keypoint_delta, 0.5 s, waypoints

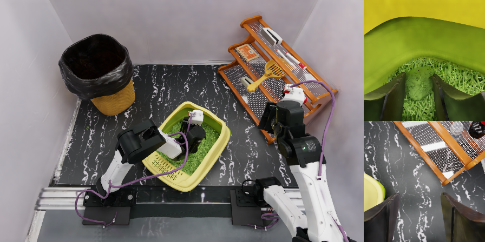R 316 683 404, 19 53 83, 97 0 -23, 55. L 27 927 534, 3 24 97, 98 17 -7, 35. Camera 956, -1 86 50, 100 1 0

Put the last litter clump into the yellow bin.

R500500500495500501504500499 L498462465493497501507501500
